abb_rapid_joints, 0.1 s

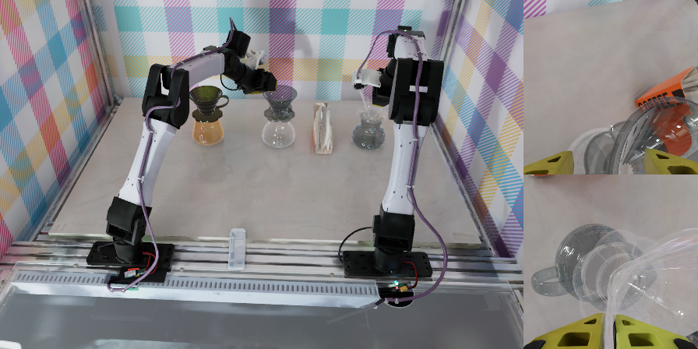R joints -7 114 109 -62 -14 -91, 472 -326 180, 40 18 -90, 92 -11 39, 4. L joints -24 135 127 -35 21 -12, 551 -2 168, 47 -60 -64, -47 -79 39, 41. Camera -695 -44 843, 77 4 -63, 5 -100 0
T_ROB_R: MoveAbsJ [-7.2,113.8,108.8,-62.0,-13.8,-90.6], vmax, fine, tool0;
T_ROB_R: g_MoveTo 4.0;
T_ROB_L: MoveAbsJ [-23.9,135.1,126.9,-34.8,21.2,-11.5], vmax, fine, tool0;
T_ROB_L: g_MoveTo 41.1;

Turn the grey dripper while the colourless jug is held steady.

T_ROB_R: MoveAbsJ [-7.2,113.3,108.4,-61.6,-13.5,-90.5], vmax, fine, tool0;
T_ROB_R: g_MoveTo 0.0;
T_ROB_L: MoveAbsJ [-23.9,134.8,127.0,-34.9,20.9,-11.9], vmax, fine, tool0;
T_ROB_L: g_MoveTo 0.0;
